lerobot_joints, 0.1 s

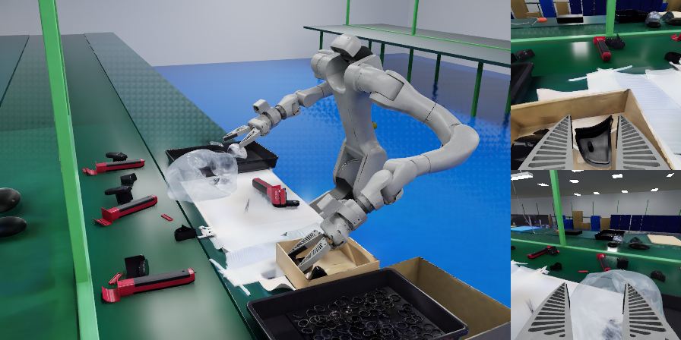R joints -152 -27 36 -155 38 -5 8, 355 -246 187, 90 31 -31, 33 -94 0, 96. L joints 127 37 -45 -125 -43 34 -17, 405 478 39, 78 -8 -62, -13 -99 -3, 76. Camera 982 1678 803, -33 -88 -34, -94 35 0
{"right_j1.pos": -152.4, "right_j2.pos": -27.5, "right_j3.pos": 36.0, "right_j4.pos": -154.6, "right_j5.pos": 38.1, "right_j6.pos": -4.9, "right_j7.pos": 8.1, "right_grip.pos": 80, "left_j1.pos": 127.0, "left_j2.pos": 36.6, "left_j3.pos": -44.9, "left_j4.pos": -125.1, "left_j5.pos": -43.4, "left_j6.pos": 33.7, "left_j7.pos": -16.8, "left_grip.pos": 63}

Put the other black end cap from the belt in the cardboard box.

{"right_j1.pos": -152.4, "right_j2.pos": -27.5, "right_j3.pos": 36.0, "right_j4.pos": -154.6, "right_j5.pos": 38.1, "right_j6.pos": -4.9, "right_j7.pos": 8.1, "right_grip.pos": 82, "left_j1.pos": 128.1, "left_j2.pos": 36.9, "left_j3.pos": -50.3, "left_j4.pos": -128.5, "left_j5.pos": -46.8, "left_j6.pos": 38.1, "left_j7.pos": -17.0, "left_grip.pos": 64}
